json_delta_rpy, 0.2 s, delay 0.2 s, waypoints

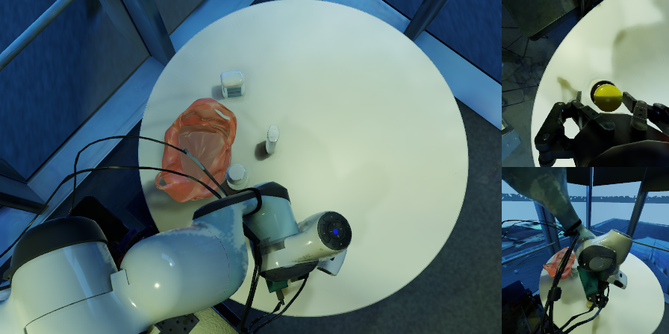R 421 -220 68, -19 11 -98, 54 84 -1, 81. Camera 334 -189 1182, 18 15 -97, 65 -76 0

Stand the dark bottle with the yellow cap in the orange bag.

{"arm": {"position": {"x": -4.1, "y": 6.4, "z": -1.6}, "rotation": {"roll": 0.1, "pitch": -0.2, "yaw": -0.3}}}
